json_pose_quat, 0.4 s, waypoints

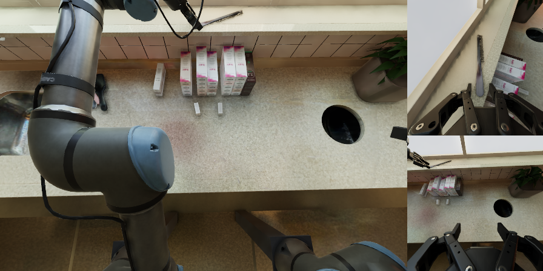R 374 -370 439, 52 1 -86, -1 -100 -2, 88. L 883 47 255, 21 -48 -85, -92 -40 0, 48. Camera 289 40 728, 28 -2 -96, -2 -100 1
{"right": {"position": [0.374, -0.370, 0.439], "rotation": [0.006, -0.963, 0.009, -0.269], "gripper": 0.088}, "left": {"position": [0.883, 0.047, 0.255], "rotation": [0.150, 0.805, -0.526, 0.228], "gripper": 0.048}}

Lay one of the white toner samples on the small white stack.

{"left": {"position": [0.882, 0.045, 0.279], "rotation": [0.145, 0.802, -0.532, 0.228], "gripper": 0.047}}
